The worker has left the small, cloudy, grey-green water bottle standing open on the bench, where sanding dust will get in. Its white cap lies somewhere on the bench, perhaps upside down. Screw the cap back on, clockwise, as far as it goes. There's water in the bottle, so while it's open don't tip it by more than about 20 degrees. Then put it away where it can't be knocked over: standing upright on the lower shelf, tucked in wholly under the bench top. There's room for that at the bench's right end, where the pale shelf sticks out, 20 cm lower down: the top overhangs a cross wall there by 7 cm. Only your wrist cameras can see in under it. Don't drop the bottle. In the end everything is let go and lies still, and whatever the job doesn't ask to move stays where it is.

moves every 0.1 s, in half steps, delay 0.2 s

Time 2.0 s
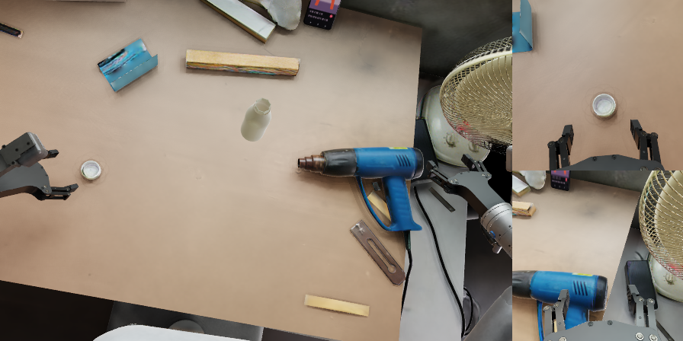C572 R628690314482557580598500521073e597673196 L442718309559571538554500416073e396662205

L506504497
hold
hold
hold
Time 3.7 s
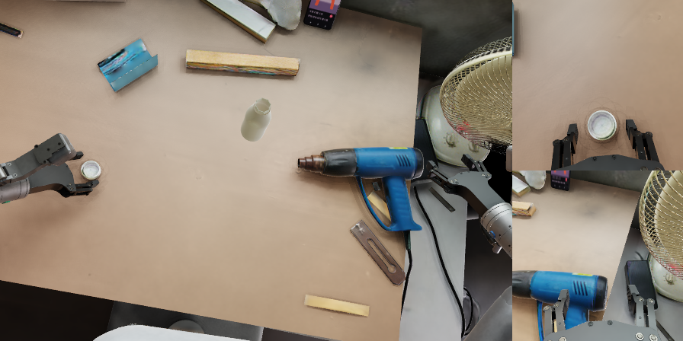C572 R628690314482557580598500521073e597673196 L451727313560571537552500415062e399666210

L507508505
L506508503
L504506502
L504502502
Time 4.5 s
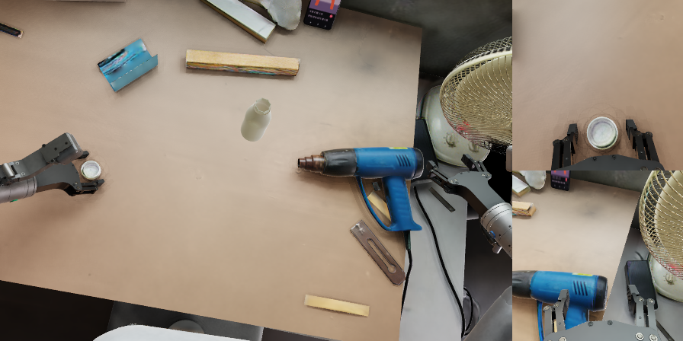C572 R628690314482557580598500521073e597673196 L453730314560571537552500415062e400668212

L500500500500500500460
L500500500500500500460
L500500500500500500460
L500500500500500500465
L500500500500500500465
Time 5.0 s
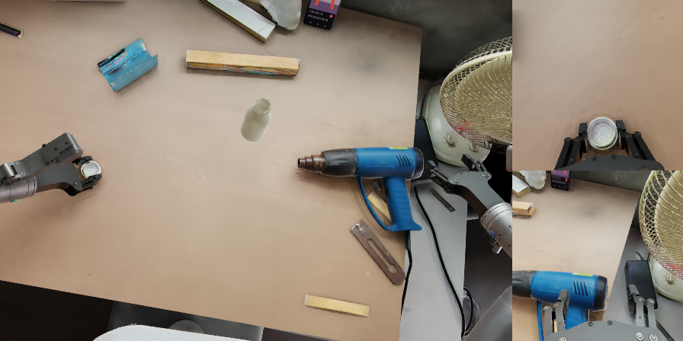C572 R628690314482557580598500521073e597673196 L453730314560571537552500415036e400668212

L500500500500500500465
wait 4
R486496498500496500500 L504482498493498493490
R469492496500492502500 L508464497486496486490
R451488494500488502500 L508440501484494480490
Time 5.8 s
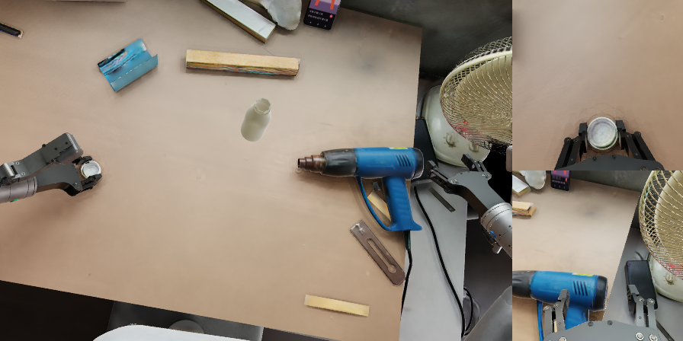C572 R628690314482557580598500521073e597673196 L453729314561571536552499415036e400668212

R441488491500486502500 L510426503481494476490
R457492493502490502500e511488477 L507450505488496485490
R453492493502488502500e513486474 L509452505486494486490
R440492489498484500500 L516440496479492476490
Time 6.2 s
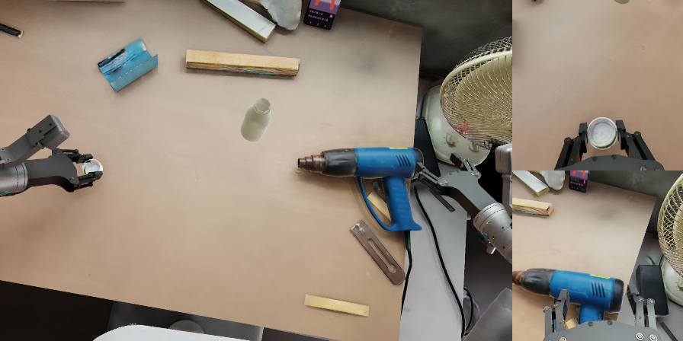C572 R619688313475556579596502529073e597673194 L455719313569566530554480418036e399668214

R453490493500488502500 L510452503488496483490e486488514
R453490491500488502500 L514462502486496484490e486488514
R438486489500484502500e510488483 L523458493479494478490
R451490494500488502500e514486482 L518470496486494486490
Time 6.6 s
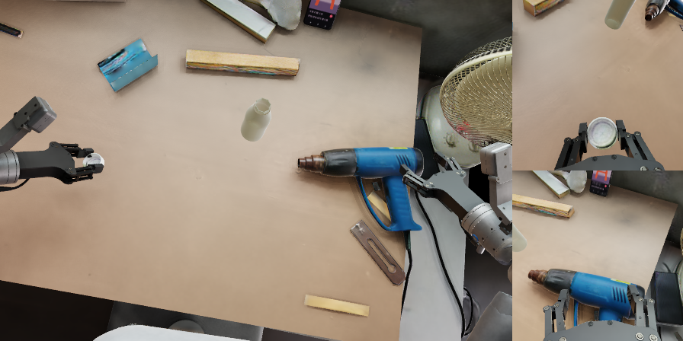C572 R610686311468555577593502536073e598671191 L458709313576559526554464424036e398667217

R455494491500488500500 L522474497486494484490
R438488489500484502500 L534468494479494476490e501502510
R453490491500488502500 L524478499486496484490e493494509
R453490493500488502500 L522486495486496486490
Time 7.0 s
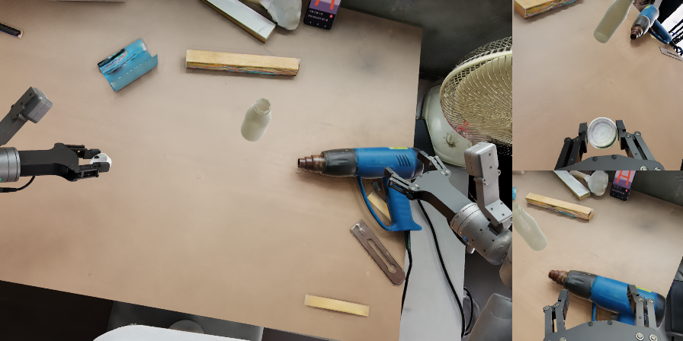C572 R599683310461554574589503545073e599669188 L463703311583551522551447432036e399668218

R439486491500486502500e513486488 L535478492479492476490
R453488493502488502500e517484488 L526482495484494484490
R454494489500488500500 L526480497486496484490e506506503
R440490489500484502500 L536472496479494476490e512510501
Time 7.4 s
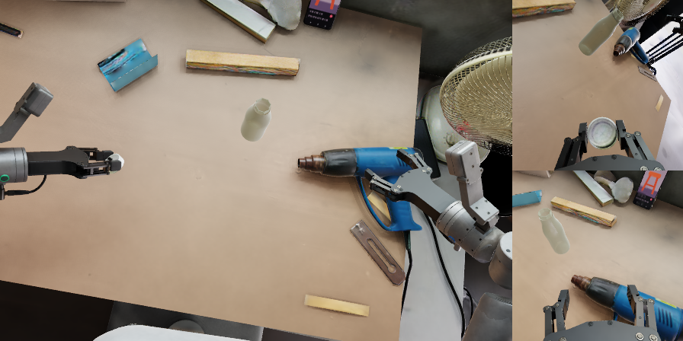C572 R588680308453553571585505553073e600668188 L469699310589542520545433441036e401670219

R451488492500488502500 L525486493484496486490
R453488493500488502500 L528484495486494484490
R439484491502484502500e514490502 L536474494479492476490
R453488493502488502500e514488498 L528478495486496482490e508506497
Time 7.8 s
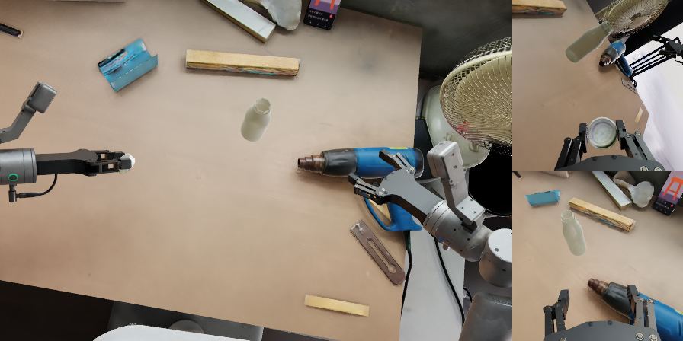C572 R579679307447552567580505560073e602667187 L474695309592533519538421452036e404672220

R455490491500488500500 L526478497488496483490e504502496
R438488489500484502500 L531482492480494480490
R451488494502488502500 L527486491484496482490
R453488493502488502500 L525486491484496484490
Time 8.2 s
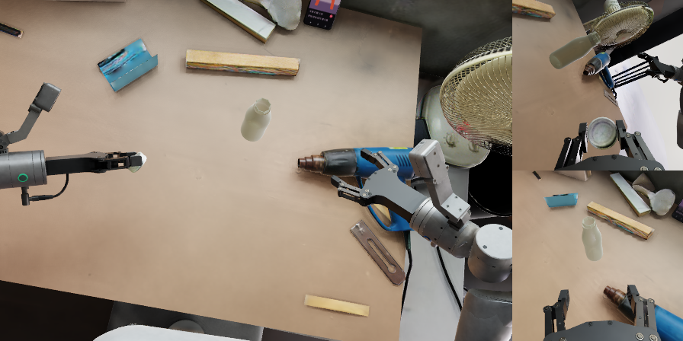C572 R569676305440551562574506567073e603666188 L481690309596522520528411463036e408675219

R439484491500484504500 L535478490477492477490e502500486
R451486492500488502500e513492509 L527490489484496486490
R453486491502488502500e513492511 L527490489484496486490
R440486489502484502500 L535476492479494476490
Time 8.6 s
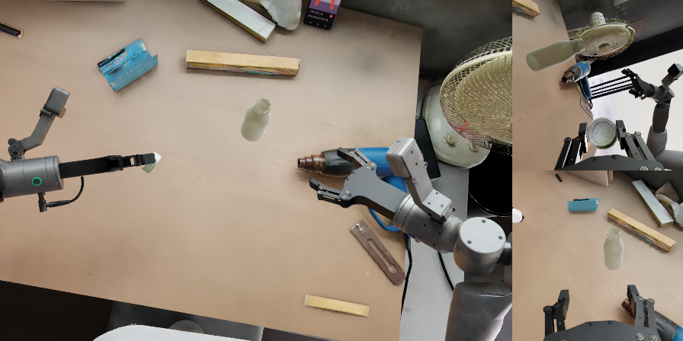C572 R558674304434549557568507573073e604666190 L487686308597510522516404476036e410676216

R453488493500488502500 L527482491486496482490e495494489
R451488494500488502500 L525484491486496484490e479486490
R438484489502484502500 L533480488478494480490
R453486491502488502500 L529488487484496486490
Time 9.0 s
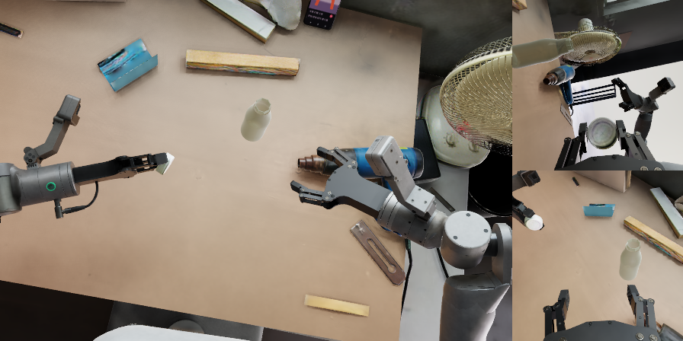C572 R549672302429548551561507579073e606666193 L492682307597500525503401488036e413678214

R451486494502488502500 L529486489486496484490e481488492
R437484491500484504500 L535476492479494476490e475484495
R453488491500488504500 L529490487484498486490
R459488493502490502500e504498520 L525490489486498486490
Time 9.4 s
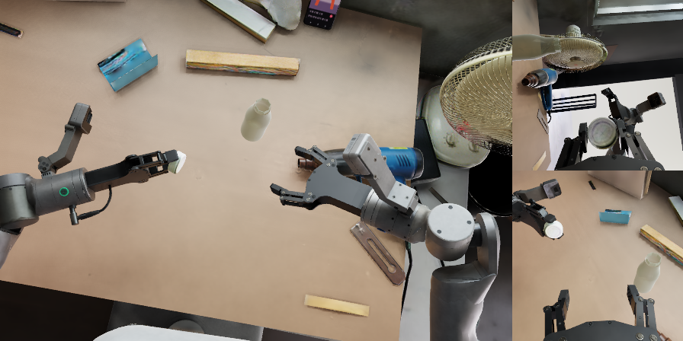C572 R539669301424547545554507584073e605666198 L498677306595490530490401500036e412676212

R455488493502490502500e505496524 L525482493484494482490e499498490
R455488491502488502500 L529482491484496482490e497496490
R475494495500492500500 L517492490491500491490
R479494496500494500500 L515492494491498491490
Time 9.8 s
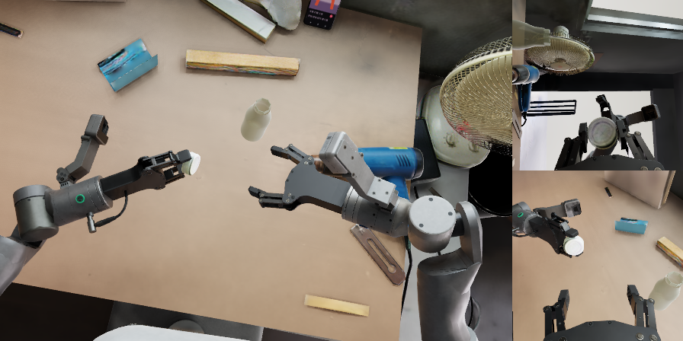C572 R529667299420545539547507588073e605667202 L504674305592482535477403511036e411676210

R477494497500494502500 L518488496489496489490
R475494497 L519488492489496489490
R480496498500496500500 L513490494491498491490
R486496498 L511492495493498493490
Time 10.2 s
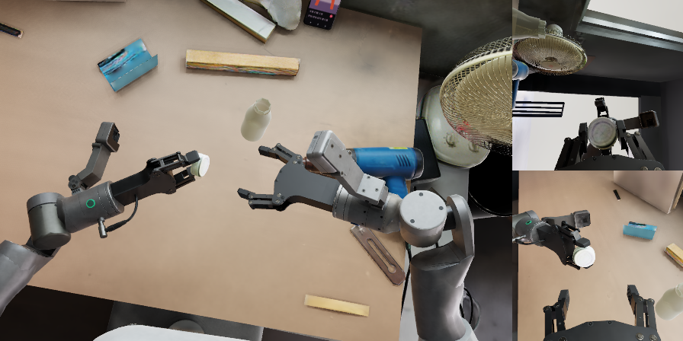C572 R525666298418545536543507590073e605667205 L507672304590479538471406517036e412676209

R488496497500496500500 L510494497495498493490
R488496497 L507494495495498493490
R488496499500496502500 L506494497493498495490
R488498499 L508496497493498495490
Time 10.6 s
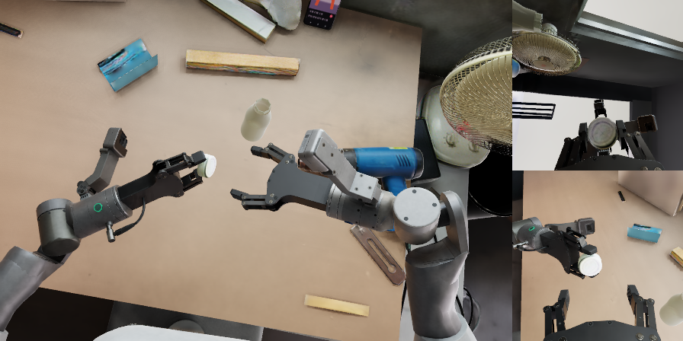C572 R522665298417545534541507591073e605667207 L509671303588476540465408520036e414677207

R490500499 L508496497
R494500499 L504498498
Re508494503
Re508494503
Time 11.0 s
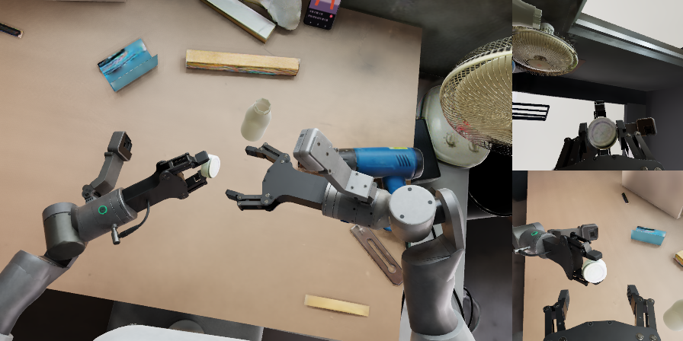C572 R520664297416544533540508591073e604668209 L511670303587474542463410523036e416677206

hold
hold
hold
hold
